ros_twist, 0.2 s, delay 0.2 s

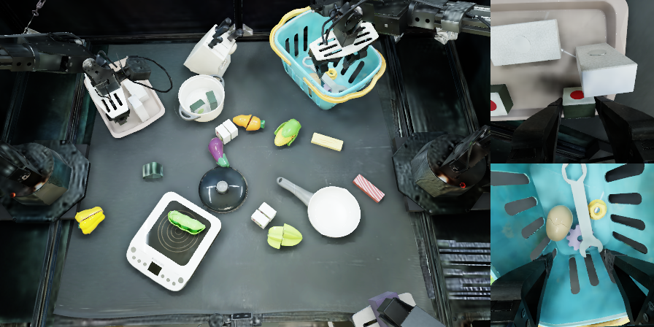R 244 -227 101, 10 3 -99, 36 -93 1, 60. L 173 311 33, 0 -1 -100, -84 -54 1, 36. Camera -267 -10 806, 36 0 -93, -2 -100 -1

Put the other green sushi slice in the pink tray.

right_twist: {linear: {x: 0.000, y: 0.000, z: 0.000}, angular: {x: 0.00, y: 0.00, z: 0.00}}
right_gripper: {position: 0.060}
left_twist: {linear: {x: -0.002, y: 0.001, z: -0.001}, angular: {x: -0.01, y: 0.00, z: 0.00}}
left_gripper: {position: 0.048}
